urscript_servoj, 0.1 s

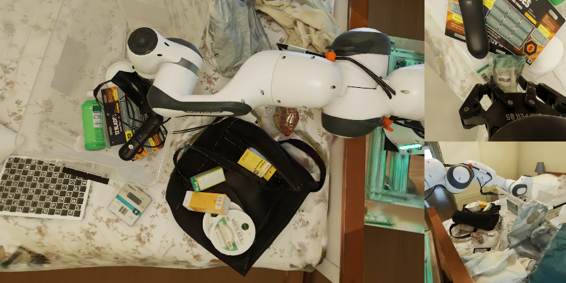R joints 11 76 -25 -47 29 121 117, 801 -7 50, 6 1 -100, 80 -59 4, 70. Camera 582 269 1038, 2 -13 -99, -99 -16 0
servoj([0.1928, 1.3350, -0.4296, -0.8261, 0.5088, 2.1061, 2.0354])
rq_move(51)

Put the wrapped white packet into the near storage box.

servoj([0.1661, 1.3594, -0.4102, -0.7717, 0.5277, 2.0933, 2.0354])
rq_move(0)
